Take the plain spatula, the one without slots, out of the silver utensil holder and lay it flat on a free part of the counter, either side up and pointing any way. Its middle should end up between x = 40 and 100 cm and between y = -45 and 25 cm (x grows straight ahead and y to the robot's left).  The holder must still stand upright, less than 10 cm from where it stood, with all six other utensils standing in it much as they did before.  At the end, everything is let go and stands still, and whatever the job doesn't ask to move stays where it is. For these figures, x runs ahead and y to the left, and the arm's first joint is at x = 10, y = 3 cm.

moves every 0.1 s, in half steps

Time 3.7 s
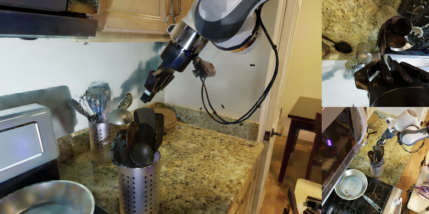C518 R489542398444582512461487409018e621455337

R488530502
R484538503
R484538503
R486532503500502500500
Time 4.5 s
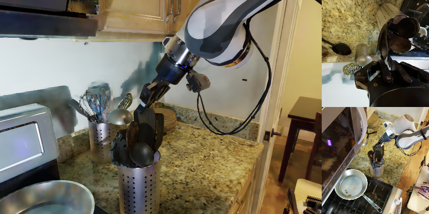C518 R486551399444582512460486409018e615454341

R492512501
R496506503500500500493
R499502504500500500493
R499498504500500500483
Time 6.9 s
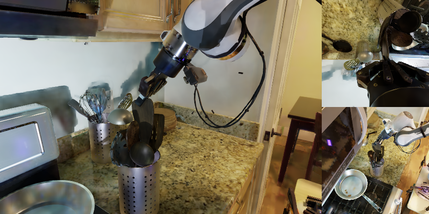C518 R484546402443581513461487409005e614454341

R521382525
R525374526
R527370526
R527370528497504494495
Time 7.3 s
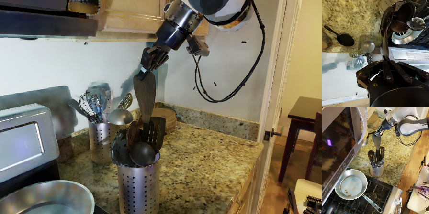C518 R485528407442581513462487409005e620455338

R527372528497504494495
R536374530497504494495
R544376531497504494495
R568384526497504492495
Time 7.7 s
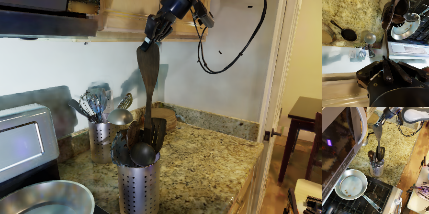C518 R488506412442580512462486408005e624455336

R587390521497504492495
R590410512497504492495
R587428506499504494495
R563460501499504494495
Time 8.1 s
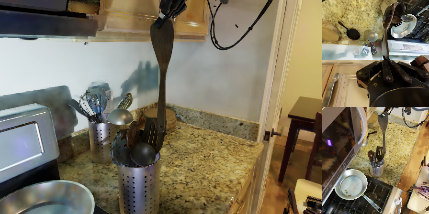C518 R498491415442580512462486409005e629457333

R542486498499504494495
R526502497499502492495
R520508498499502492495
R518510499499502492495
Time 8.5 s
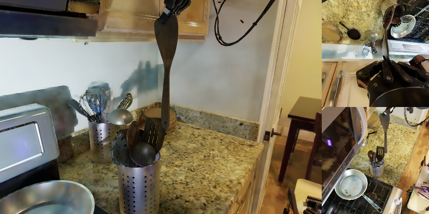C518 R500489414442580512462486409005e631457332

R518508501499504492495
R514506501499504494495
R510502500
R506498499
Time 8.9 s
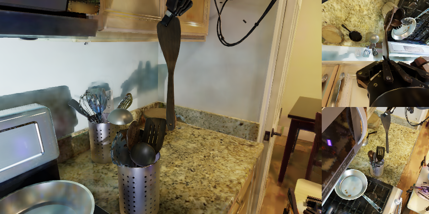C518 R502491415444582512460487409005e631457332

R504496497
R502496498
hold
hold
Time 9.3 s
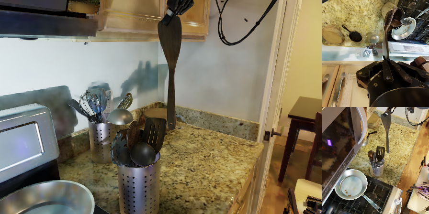C518 R503490414444582513460486409005e631457332

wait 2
R517506515496502501495
R534510532494506501495
R554516549491508504495
R564520559489508506495
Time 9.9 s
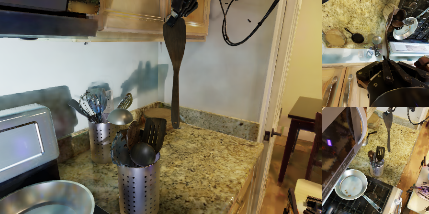C518 R508491420445583513455484412005e632457332

R570522560487508508495
R550520540489502508495
R547528534488502510495
R545536532486504511495
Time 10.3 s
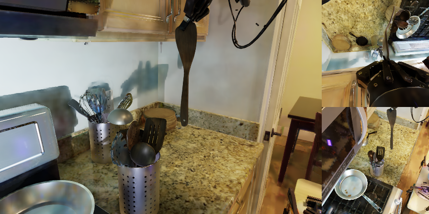C518 R517494429445582512450479416005e633458333

R552546539484506511495
R540538529488504510495
R538548528486506513495
R533558524484508513495
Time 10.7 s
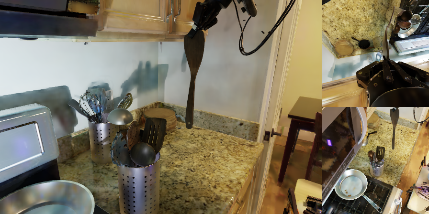C518 R525500435443582509446471421005e634458333

R534572530481512516495
R525560526486508513495
R522566531486510515495
R518572533486514515495
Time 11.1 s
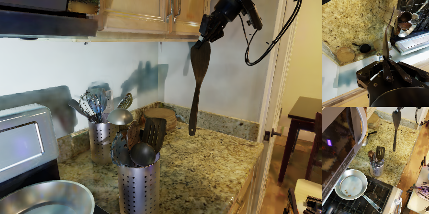C518 R531508438441581505442461428005e635458334

R519584539485518517495
R514570534488514514495
R514574532488514514495
R514578532486516515495
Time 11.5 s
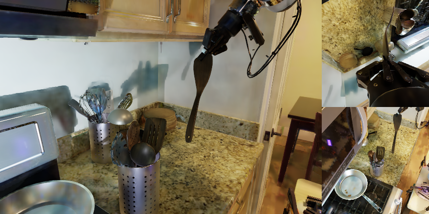C518 R534518441438579502438454436005e634458336

R517588536484520515495
R512574530488516512495
R512578530488516512495
R511580528488518514495
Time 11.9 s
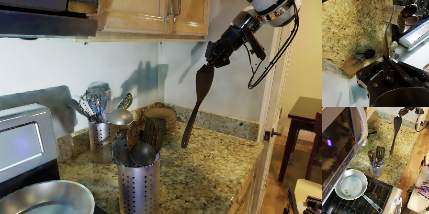C518 R538529445435576500435444448005e632457339

R514592532486520515495
R509578527490516512495
R509582527488516510495
R509584529488518510495
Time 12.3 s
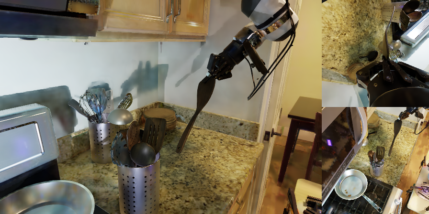C518 R541539447432573499434438458005e630456343

R512596530486522513495
R511582528490518510495
R513586528489518508495
R514590530487520508495
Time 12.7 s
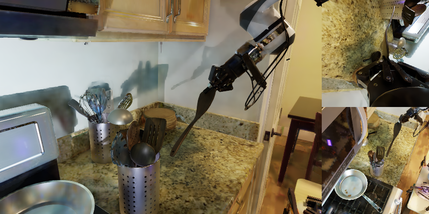C518 R543551451428569498434430471005e624456349

R516598530485522509495
R515586524489518506495
R516588523487516504495
R516590523485518507495
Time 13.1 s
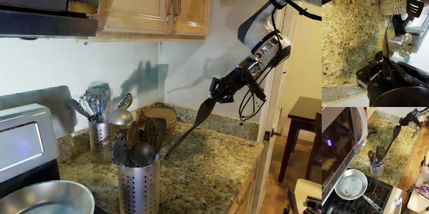C518 R545562453425566499435426484005e615456355

R522598529483520509495
R520582529489516506495
R522586533489516504495
R521588537487518504495
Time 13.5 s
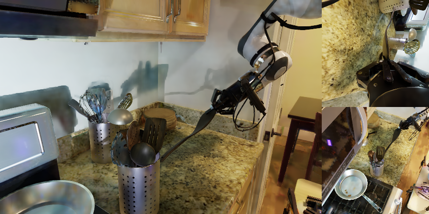C518 R547573455422562499438422497005e604457362

R526598540483520507495
R527584536489516504495
R531592537488518502495
R527594538486520503495
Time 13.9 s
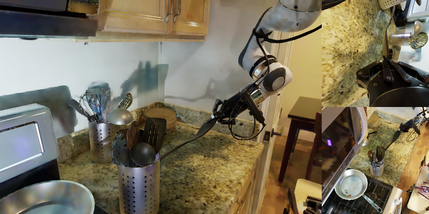C518 R550584458420560500441420510005e592462372

R527600538485522505495
R526586532489516504495
R526590530491516504495
R522586531492514503495
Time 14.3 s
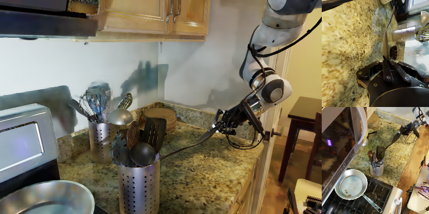C518 R552596460418557501444420522005e584470381

R520582529494514503495
R521576525494512501495
R518564523498510500495
R516554519500508500495
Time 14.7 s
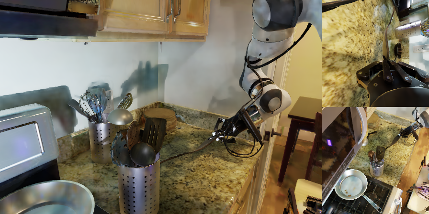C518 R554605462417556502446421529005e580476388

R513544518502506502495
R511538516504504501495
R513534514506504499495
R513532514506504499495
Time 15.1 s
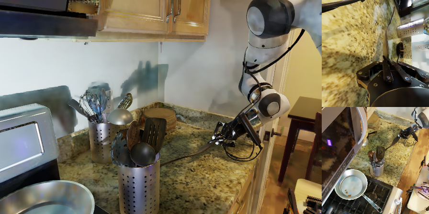C518 R554609462417556501447421530005e578480391

R512530512506504499495
R512530512506504499495
R512526512506506501495
R512520512508506501495
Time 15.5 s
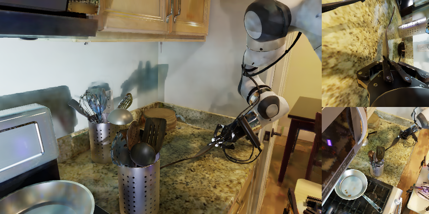C518 R554612462417556501447421530005e578482393

R512516512508504501495
R512512510506504499495
R512510510506504499495
R512510510506504499495
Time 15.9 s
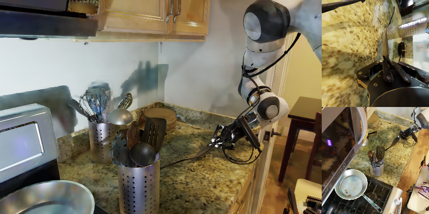C518 R554613463417556502447420530005e577482393

R512510508506504499495
R509508504
R506506501
hold
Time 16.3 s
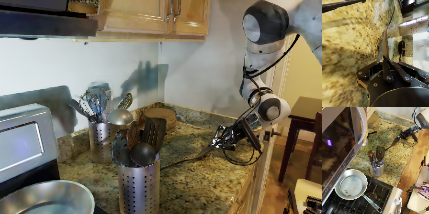C518 R555614464417556504448420529005e577483394

hold
R502500498500502498516
R504500499500502498516
R520498498500502498517
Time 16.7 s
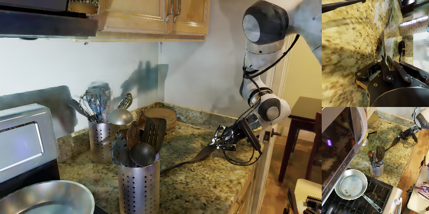C518 R555614464417556504448420529018e578483394

R534498496500500498508
R550498495
R559498491
R561472487498498498521
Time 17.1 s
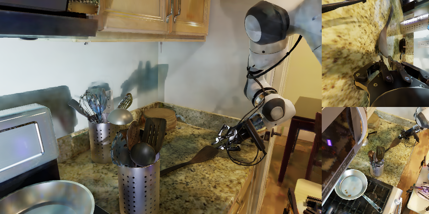C518 R560614465417556507448420529023e579483395

R556448486498496500521
R544410484498496502540
R533380482496496503539
R523378480496498503540
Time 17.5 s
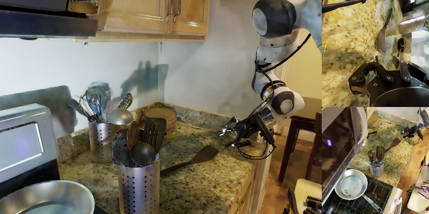C518 R569606466418557506446420527055e584478392

R514386477494498503537
R504424475494500503528
R499458474492500501519
R497484474491500498511
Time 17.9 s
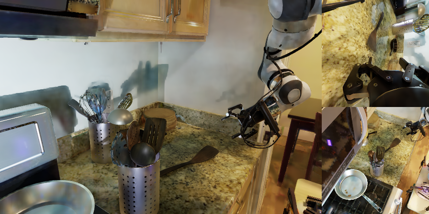C518 R570594466416554507449418526087e589471386

R500496478491498496500
R501498482491498496500
R501496484493500495500
R502494489495500497500
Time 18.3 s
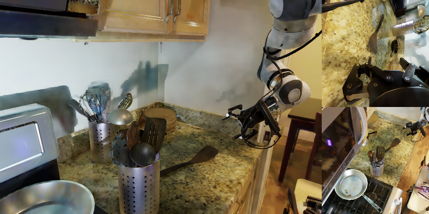C518 R570595464417555505448419528088e589471386

R502494491
R501494496
R502496498
hold
